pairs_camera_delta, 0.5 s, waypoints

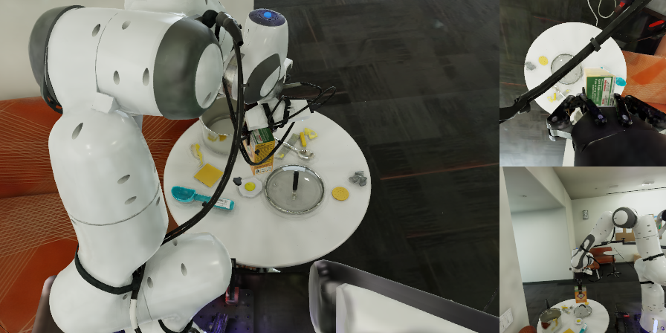R 22 -69 1162, -3 61 79, -96 21 -19, 50. Camera 1125, 0 -62 -78

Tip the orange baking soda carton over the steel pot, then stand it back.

position x=-23 y=-66 z=+51 rotation rx=-0.5 ry=+8.7 rz=+8.7 grip=-40
